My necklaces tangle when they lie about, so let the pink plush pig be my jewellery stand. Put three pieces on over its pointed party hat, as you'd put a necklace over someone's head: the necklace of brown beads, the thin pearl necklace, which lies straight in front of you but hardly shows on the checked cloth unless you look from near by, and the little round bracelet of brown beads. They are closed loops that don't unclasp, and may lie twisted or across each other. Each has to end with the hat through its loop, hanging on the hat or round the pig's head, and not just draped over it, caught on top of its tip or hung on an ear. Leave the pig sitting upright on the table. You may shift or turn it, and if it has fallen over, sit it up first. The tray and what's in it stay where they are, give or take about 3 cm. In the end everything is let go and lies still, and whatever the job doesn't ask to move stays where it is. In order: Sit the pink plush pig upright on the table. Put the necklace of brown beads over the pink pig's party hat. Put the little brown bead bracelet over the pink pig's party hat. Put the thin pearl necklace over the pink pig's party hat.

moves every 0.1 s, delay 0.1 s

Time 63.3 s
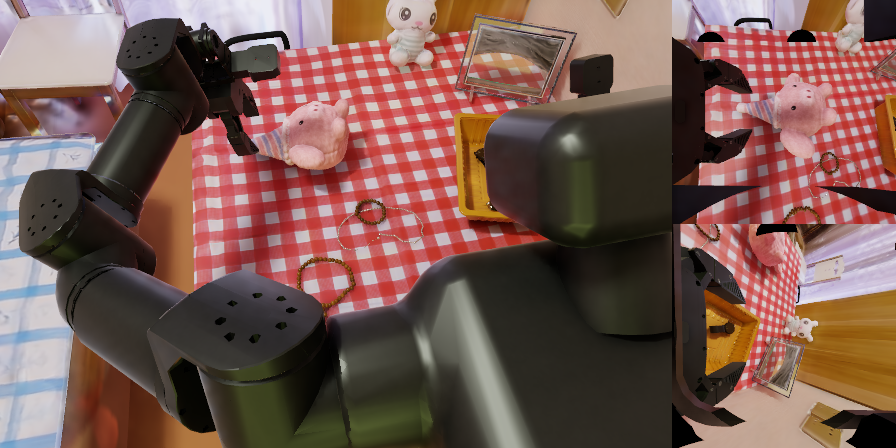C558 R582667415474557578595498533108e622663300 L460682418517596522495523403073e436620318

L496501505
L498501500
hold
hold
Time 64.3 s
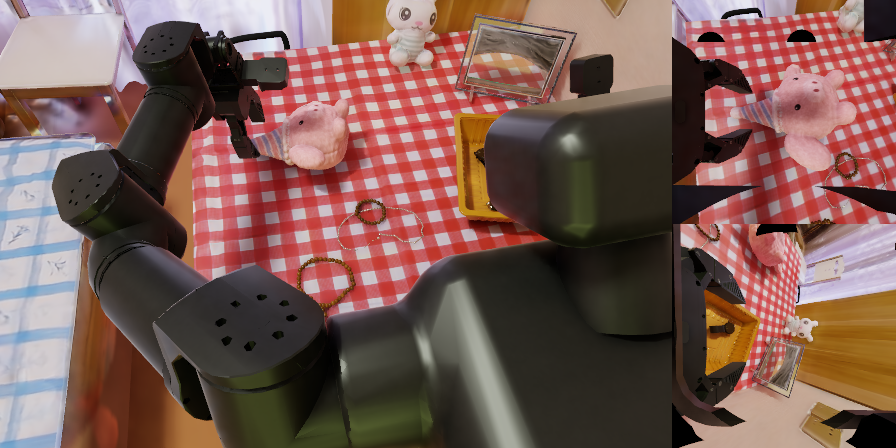C558 R582667415474557578595498533108e622663300 L460693421515596522494523403073e443621325

L502522502
L501512501500500500460
L500504500500500500460
L500501500500500500460
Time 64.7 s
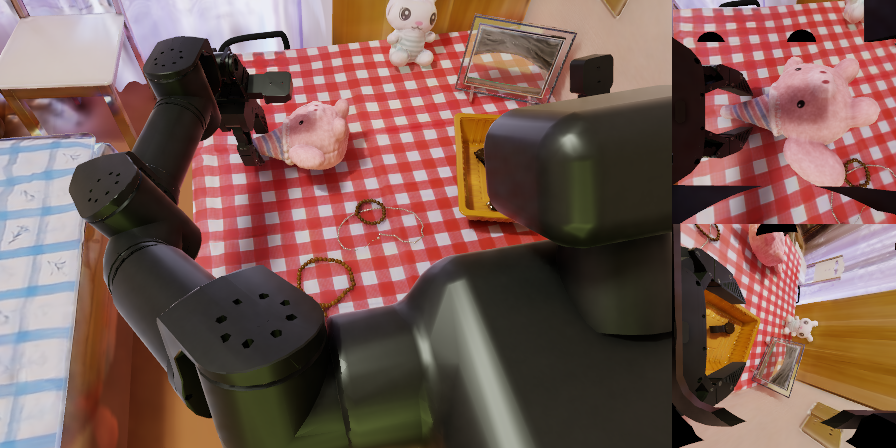C558 R582667415474557578595498533108e622663300 L461698422515596522494523403046e446623326

L499501500500500500462
L499501500500500500469
L500501500500499500470
L500500500500500500470
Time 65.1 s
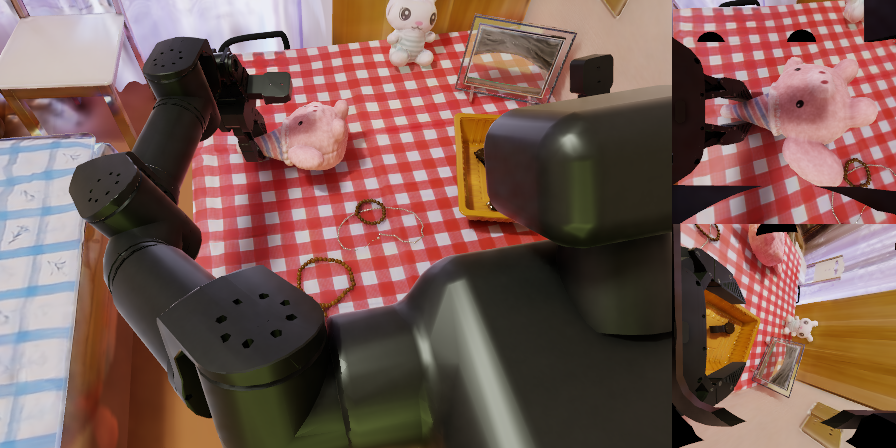C558 R582667415474557578595498533108e622663300 L460699422515596522495523403039e446623326

L500500500500500499470
L500490502501501500490
L500479504502502502490
L502470513509508508490
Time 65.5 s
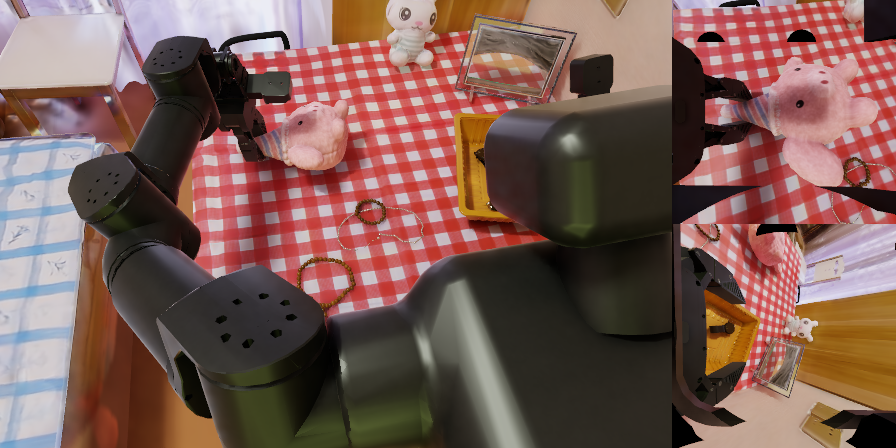C558 R582667415474557578595498533108e622663300 L460696422514596522493524403039e445622325

L503467521515514513490
L508469522516516515490
L509471521516516515490
L512474519516516515490
